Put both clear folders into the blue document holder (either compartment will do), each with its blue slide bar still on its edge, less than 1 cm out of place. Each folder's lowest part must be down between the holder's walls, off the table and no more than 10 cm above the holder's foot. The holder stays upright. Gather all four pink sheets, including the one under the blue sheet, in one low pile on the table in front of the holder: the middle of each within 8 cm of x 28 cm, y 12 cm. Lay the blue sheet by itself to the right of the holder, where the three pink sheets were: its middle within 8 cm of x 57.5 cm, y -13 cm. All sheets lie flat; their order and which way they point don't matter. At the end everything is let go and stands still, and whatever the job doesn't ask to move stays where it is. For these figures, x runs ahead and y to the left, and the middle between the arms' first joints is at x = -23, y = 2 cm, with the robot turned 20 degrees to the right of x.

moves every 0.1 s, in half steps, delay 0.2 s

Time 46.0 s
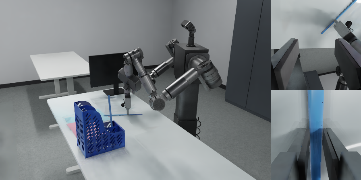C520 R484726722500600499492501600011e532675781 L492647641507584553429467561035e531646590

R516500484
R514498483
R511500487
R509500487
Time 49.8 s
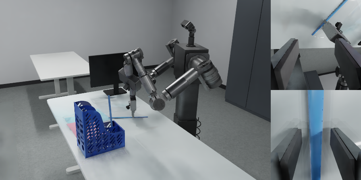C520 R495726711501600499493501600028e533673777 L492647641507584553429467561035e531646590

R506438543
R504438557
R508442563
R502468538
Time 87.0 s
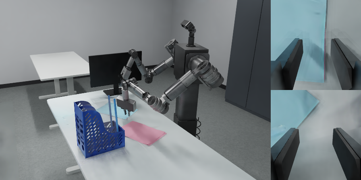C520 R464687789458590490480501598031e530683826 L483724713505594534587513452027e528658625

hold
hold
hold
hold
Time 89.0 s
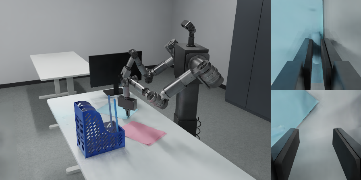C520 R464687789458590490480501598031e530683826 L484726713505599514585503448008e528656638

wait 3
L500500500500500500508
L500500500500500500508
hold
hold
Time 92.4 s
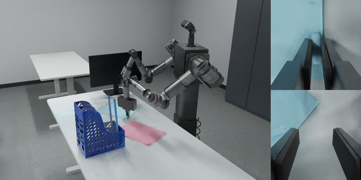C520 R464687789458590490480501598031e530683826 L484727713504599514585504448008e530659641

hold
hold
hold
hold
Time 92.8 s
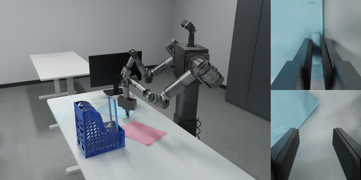C520 R464687789458590490480501598031e530683826 L484726713504599514585504448008e530659641

hold
L500500500500500500508
L500500498500500500508
hold
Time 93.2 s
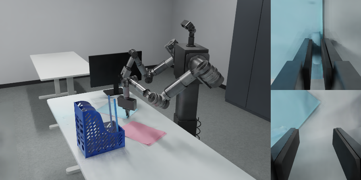C520 R464687789458590490480501598031e530683826 L484726713504599514585504448010e530659641

hold
hold
hold
hold
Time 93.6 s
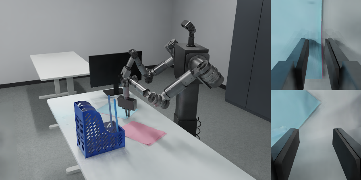C520 R464687789458590490480501598031e530683826 L484727713504599514585504448015e530659641

L500502500
L500502500500500500492
L500500500500500500492e507510507
Le507510507
L504502504
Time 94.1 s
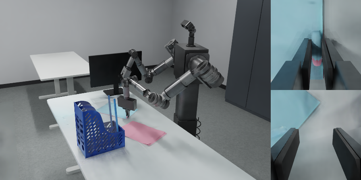C520 R464687789458590490480501598031e530683826 L484727713504599514585504448009e531659641

hold
hold
hold
hold
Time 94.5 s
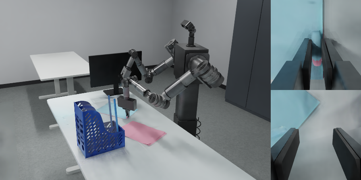C520 R464687789458590490480501598031e530683826 L484727713504599514585504448009e531660642

hold
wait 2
L495486493500490500500
L490472485500482500500
L482458478500474500500
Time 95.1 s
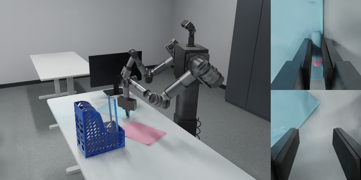C520 R464687789458590490480501598031e530683826 L484726713504599514586504450009e531660641

L477448469500466500500
L477444469500466502500
L475444469500466502500
L486468482500480500500
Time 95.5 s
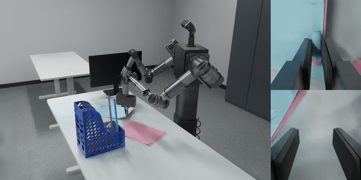C520 R464687789458590490480501598031e530683826 L481718708502599515595503469009e530660639

L494492495
hold
hold
hold
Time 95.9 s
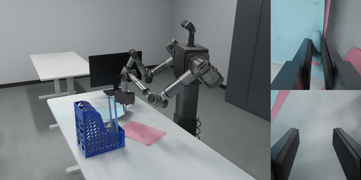C520 R464687789458590490480501598031e530683826 L479712705500599515598503481009e529658637

hold
L485506488500494500500e499500494
L446522458500476500500e494492483
L406540420500456500500e487484471
L383552383500442500500e484478462
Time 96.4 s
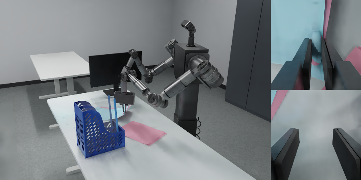C520 R464687789458590490480501598031e530683826 L476713703499599515599503485009e529658636

L387552366498440500500e484474460
L410542374498450500500e487476467
L443524414500468500500e492484479
L478510464500488500500e497492492
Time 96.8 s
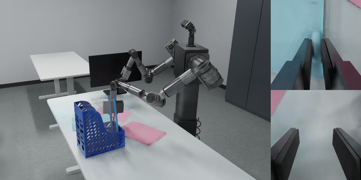C520 R464687789458590490480501598031e530683826 L454724681494599514597503525009e526654630

L497502492
hold
hold
hold
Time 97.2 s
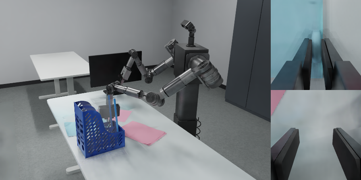C520 R464687789458590490480501598031e530683826 L449726673492599513594503534009e526652627

L500500500500500500519
L500500500500500500519
L500500500500500500506
hold
hold
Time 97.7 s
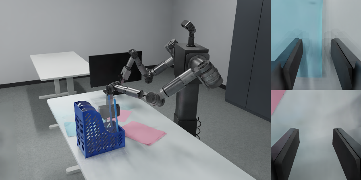C520 R464687789458590490480501598031e530683826 L449726673492599513594503534027e526652627

hold
L509474513
L515450526
L517440530
L517440530
L508466519e493484493
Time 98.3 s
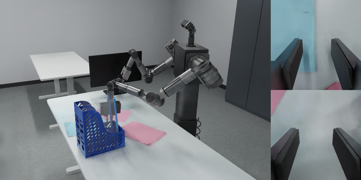C520 R464687789458590490480501598031e530683826 L451719676492599512594503534027e525652627

L499492506e495488491
L499498494
hold
hold
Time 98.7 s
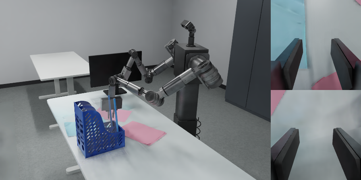C520 R464687789458590490480501598031e530683826 L453713679493599513594503534027e525650627

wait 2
L514508516496510502500e505512509
L557524554491540505500e519542526
L605538597489568507500e540572544
L631538618489578507500e553584556
L625522609493570507500e553574554
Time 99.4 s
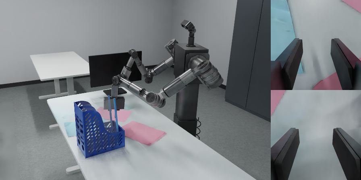C520 R464687789458590490480501598031e530683826 L460716685491599509599508514027e527655630

L589508576499546506500e541552534
L541506534502518502500e519524514
L509504509
hold
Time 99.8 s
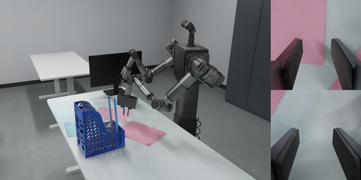C520 R464687789458590490480501598031e530683826 L481720704490599509595512472027e536668638

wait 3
L500514504e502502502
L499540510e508508505
L501546508e509510507
L504524504e506506505
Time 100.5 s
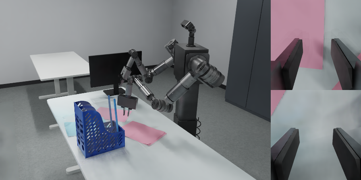C520 R464687789458590490480501598031e530683826 L480722704489599509595513471027e536669638

L502506502
hold
hold
hold
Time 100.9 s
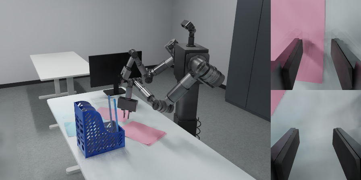C520 R464687789458590490480501598031e530683826 L481726705490599509595513472027e537670639

hold
L500504500
L500504500
L500504500
L500504500
L500504500
L500504500
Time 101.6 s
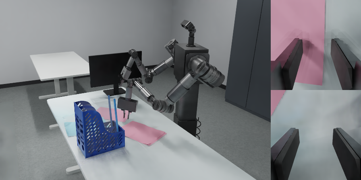C520 R464687789458590490480501598031e530683826 L481727705490599509595513471027e538670639

L500506498
L500504500
L500504500
L500504500
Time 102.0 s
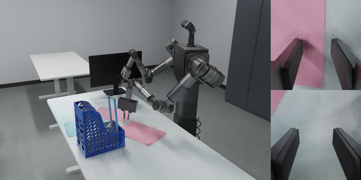C520 R464687789458590490480501598031e530683826 L481728706490599509595513471027e538670639

L500506498
L500500500
L500500500
L500500500
L500498498
L502496498
hold
L500502498500500500486
L500504498500500500486
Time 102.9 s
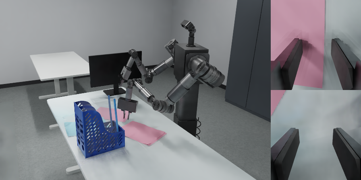C520 R464687789458590490480501598031e530683826 L481728706489599509595513471028e538671639

L500502500500500500482
L500500500500500500485
L500500500500500500493
L498500500500500500493
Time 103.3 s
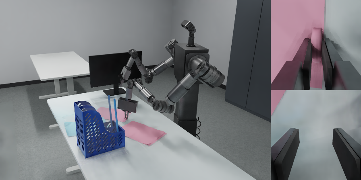C520 R464687789458590490480501598031e530683826 L481728705489599509595513471009e538671639

L500500500500500500493
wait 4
L507488489500510500493
L516478480500520500493
L522468466500528500493
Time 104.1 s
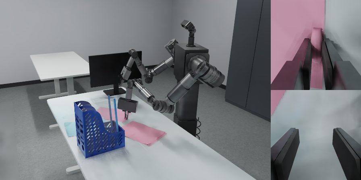C520 R464687789458590490480501598031e530683826 L481728705490599509594513470009e538671638

L528460459500534500493
L527458455500536502493e504510458
L527458455500536502493e506510464
L530458459500536500493
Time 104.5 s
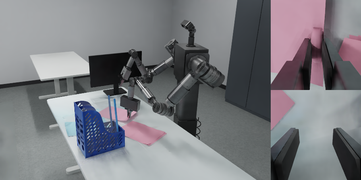C520 R464687789458590490480501598031e530683826 L487721698492599511585513449008e537671630

L529458457500536500493
L527456455500536502493
L529456455500536502493e501500468
L515474471500520500493e505504488
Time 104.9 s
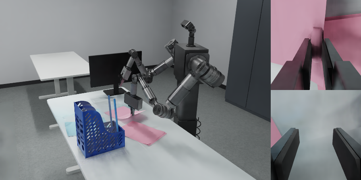C520 R464687789458590490480501598031e530683826 L494712690496599513567513427008e538672622

L500492496
hold
hold
hold
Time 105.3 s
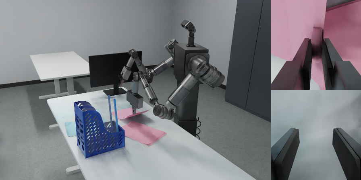C520 R464687789458590490480501598031e530683826 L496707685496599513557513419008e538672618

L502508482502500498493e509510487
L511528435507498495493e537534454
L523550374509496493493e573560413
L541566319507494493493e609568383
L559566283502492496493e634562367
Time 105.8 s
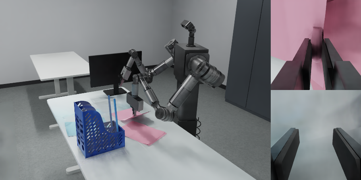C520 R464687789458590490480501598031e530683826 L498710676498599517557515419008e544676612

L572556266496492500493e647544364
L579536283492494503493e639522382
L571518320487498505493e616506405
L548506390490500503493e570496445
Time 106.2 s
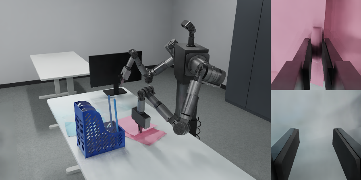C520 R464687789458590490480501598031e530683826 L509721633498598518559516421008e568687588

L523502456e529496477
L507502491
hold
hold
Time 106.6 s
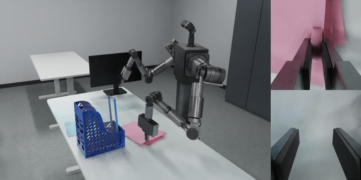C520 R464687789458590490480501598031e530683826 L517722613496599513559513420008e582687576

hold
L500500500500500500519
L500500500500500500519
L500500500500500500508
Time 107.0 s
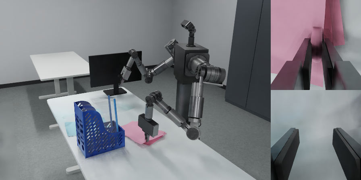C520 R464687789458590490480501598031e530683826 L517722613496599513559513420014e582687576

hold
hold
hold
L493482505
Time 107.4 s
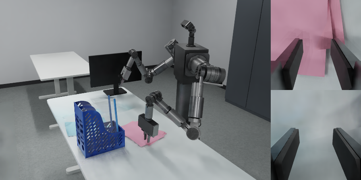C520 R464687789458590490480501598031e530683826 L517722613496599513559513420027e582687576

L487466511
L474442521500500500509
L469424529500500500509
L465416531500500502508
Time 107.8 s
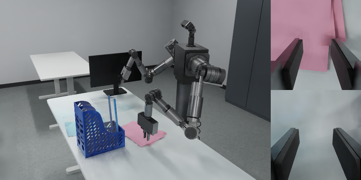C520 R464687789458590490480501598031e530683826 L516718615497599513560512421030e578686577

L463414530502500504505
L476450518
L489484507e485484490
Le497490488
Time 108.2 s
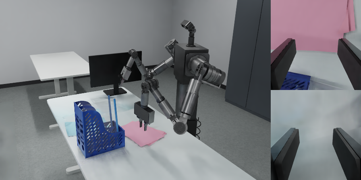C520 R464687789458590490480501598031e530683826 L510702620497599513560512421040e564681582

hold
hold
hold
hold
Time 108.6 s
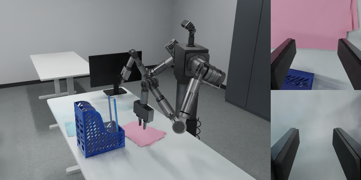C520 R464687789458590490480501598031e530683826 L510701621496599513560513421040e562679581

hold
hold
hold
hold
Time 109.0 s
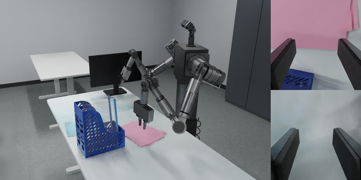C520 R464687789458590490480501598031e530683826 L510701621496599513560513421040e562679581

hold
hold
hold
hold
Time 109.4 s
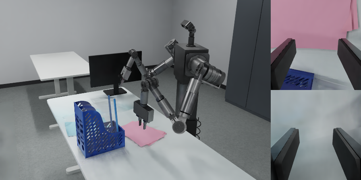C520 R464687789458590490480501598031e530683826 L510701621496599513560513421040e562679581

hold
hold
hold
hold
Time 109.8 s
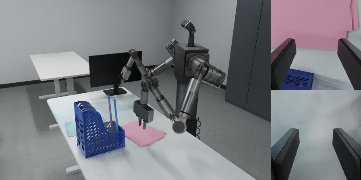C520 R464687789458590490480501598031e530683826 L510701621496599513560513421040e562679581

done
